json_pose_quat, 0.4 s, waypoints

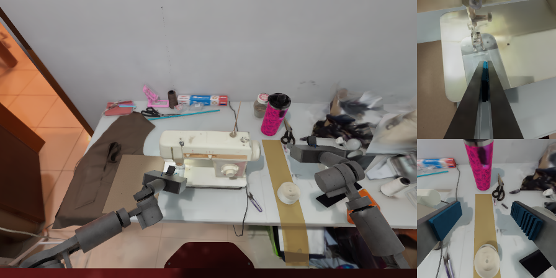R 507 -363 230, 72 1 -69, -2 -100 -3, 74. L 446 145 89, 58 -16 -80, -26 -97 1, 0. Base. Camera 59 1 889, 59 0 -81, 0 -100 0
{"right": {"position": [0.507, -0.363, 0.230], "rotation": [0.011, -0.919, 0.016, -0.394], "gripper": 0.074}, "left": {"position": [0.446, 0.145, 0.089], "rotation": [0.046, 0.940, -0.124, 0.315], "gripper": 0.000}, "base": [0.000, 0.000, 0.000]}

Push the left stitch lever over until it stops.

{"right": {"rotation": [0.011, -0.919, 0.016, -0.395]}, "left": {"position": [0.432, 0.140, 0.141], "rotation": [0.054, 0.923, -0.124, 0.361], "gripper": 0.015}, "base": [0.000, 0.000, -0.001]}
